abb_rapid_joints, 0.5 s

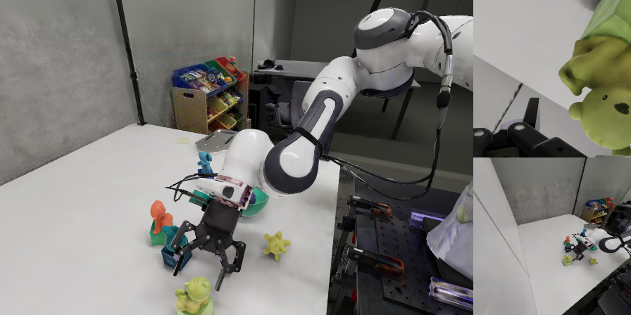R joints -59 81 54 -128 -47 167 -100, 503 243 113, 7 77 -64, -87 -27 -42, 87. Camera 318 479 571, 33 -80 -50, -93 -38 0
MoveAbsJ [-59.2,81.0,54.4,-127.6,-46.8,167.0,-100.2], vmax, fine, tool0;
g_MoveTo 87.3;

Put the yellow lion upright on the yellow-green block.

MoveAbsJ [-70.3,73.6,64.9,-136.0,-42.7,159.4,-98.1], vmax, fine, tool0;
g_MoveTo 87.8;
